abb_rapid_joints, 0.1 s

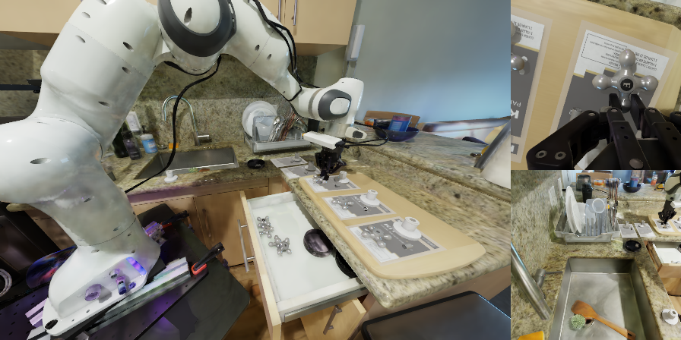R joints -15 41 -11 -83 8 118 -6, 636 -284 215, -8 4 -100, 41 91 0, 15. Camera 41 -440 534, 66 60 -46, 66 -75 -2
MoveAbsJ [-15.4,40.8,-11.2,-83.1,8.3,117.9,-5.6], vmax, fine, tool0;
g_MoveTo 15.0;

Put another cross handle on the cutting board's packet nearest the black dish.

MoveAbsJ [-15.3,40.8,-11.2,-83.5,8.3,118.2,-5.6], vmax, fine, tool0;
g_MoveTo 30.4;
